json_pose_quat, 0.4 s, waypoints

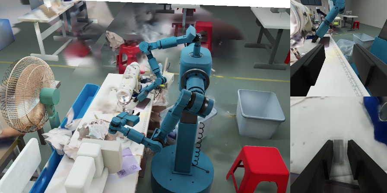R 455 -254 17, 68 -7 -73, -11 -99 -1, 21. L 389 99 151, -35 -92 -20, -94 35 1, 40. Camera 119 1552 1308, 11 -82 -56, -99 -14 0
{"right": {"position": [0.455, -0.254, 0.017], "rotation": [0.015, 0.929, -0.055, 0.366], "gripper": 0.021}, "left": {"position": [0.389, 0.099, 0.151], "rotation": [0.521, 0.445, -0.635, 0.355], "gripper": 0.040}}

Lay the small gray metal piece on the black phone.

{"right": {"position": [0.454, -0.258, 0.019], "rotation": [0.016, 0.929, -0.052, 0.367], "gripper": 0.033}, "left": {"rotation": [0.519, 0.445, -0.638, 0.354]}}
